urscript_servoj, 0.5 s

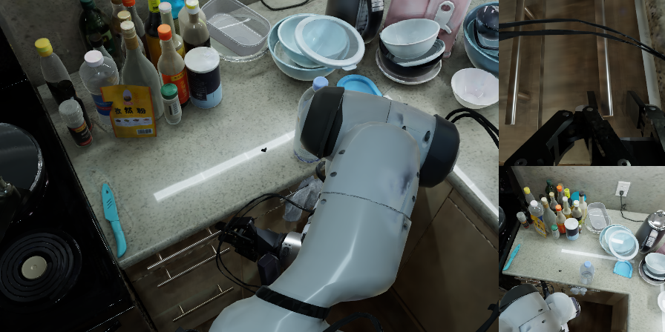R joints -20 70 5 -118 98 107 -87, 424 142 -76, 38 89 -24, 26 14 96, 36. Camera -118 73 1030, 55 0 -83, 1 -100 0
servoj([-0.3473, 1.2188, 0.0917, -2.0565, 1.7031, 1.8715, -1.5238])
rq_move(150)

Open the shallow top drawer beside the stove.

servoj([-0.3468, 1.2301, 0.0902, -2.0469, 1.7119, 1.8752, -1.5346])
rq_move(255)
